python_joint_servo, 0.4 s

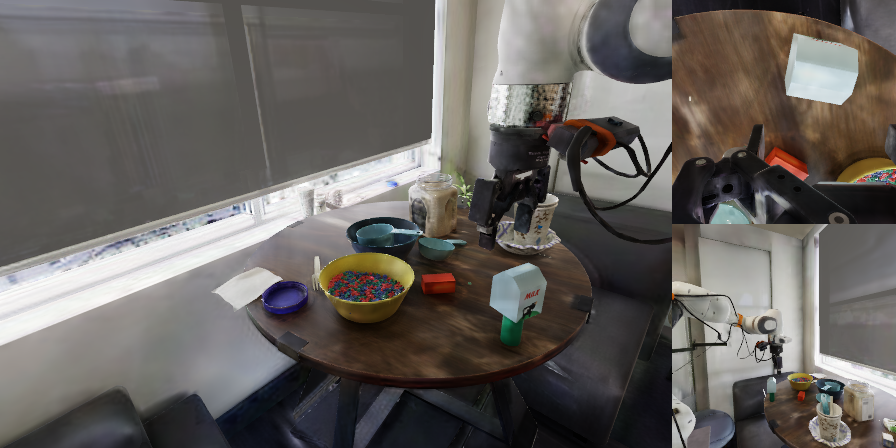R joints 32 -17 -15 -123 -5 108 31, 463 129 165, 3 2 -100, 18 98 3, 87. Camera 294 622 405, 68 -63 -38, -70 -71 -8
arm.servo_j([0.565, -0.293, -0.259, -2.140, -0.081, 1.892, 0.536])
arm.gripper.move(0.087)

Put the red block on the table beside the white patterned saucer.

arm.servo_j([0.566, -0.017, -0.374, -1.980, -0.019, 1.960, -0.178])
arm.gripper.move(0.063)
